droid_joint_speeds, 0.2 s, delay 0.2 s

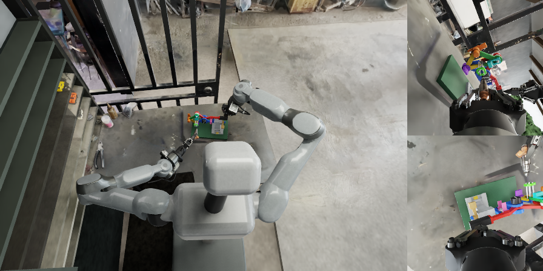R joints 66 59 -103 85 18 27 -56, 575 -105 166, 19 19 -96, 31 92 24, 0. L joints 3 -19 67 -126 -133 -28 3, 470 77 127, 81 -56 -17, -6 -37 93, 24. Camera -184 39 1283, 49 -1 -87, -2 -100 0

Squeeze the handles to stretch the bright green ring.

[-0.04, -0.01, -0.01, 0.00, -0.04, 0.00, 0.03, 1.00, 0.00, 0.00, 0.00, 0.00, 0.00, 0.00, 0.00, 1.00]
